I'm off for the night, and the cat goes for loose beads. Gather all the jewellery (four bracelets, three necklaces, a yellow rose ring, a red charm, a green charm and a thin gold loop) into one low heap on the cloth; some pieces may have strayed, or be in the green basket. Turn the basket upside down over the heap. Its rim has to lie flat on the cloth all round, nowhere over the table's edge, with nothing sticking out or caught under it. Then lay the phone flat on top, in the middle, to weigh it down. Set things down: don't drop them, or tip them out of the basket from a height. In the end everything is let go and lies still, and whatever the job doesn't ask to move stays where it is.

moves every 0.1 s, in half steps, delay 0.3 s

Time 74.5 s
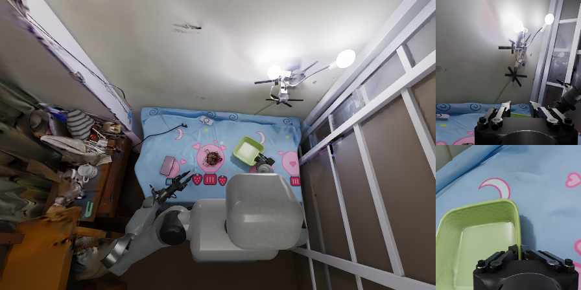C569 R570850363505582557578532447007e590786232 L461805321576489563560478423033e395749211

L560476488503488508500e615518428
L539482494501488510500e603508441
L520488500499490510500e579502458
L508492503499494506500e547500477
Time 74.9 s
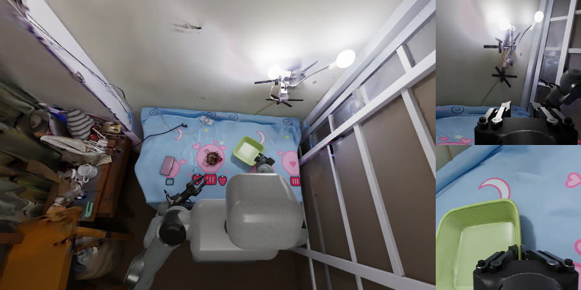C569 R570850363505582557578532447007e590786232 L482802314576489565562480424033e418757194

L502494502e519500492
L500500500
hold
hold
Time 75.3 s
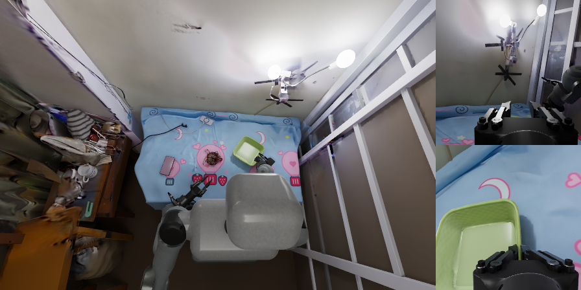C569 R570850363505582557578532447007e590786232 L486800314572493569567484428033e432758186

hold
R500480502507498513494 L498502500500500502540
R498458502513494528494 L498500500500500502540
R498440498521492543494 L498500500500500500540
R491434495527490551494 L500500500500500500526
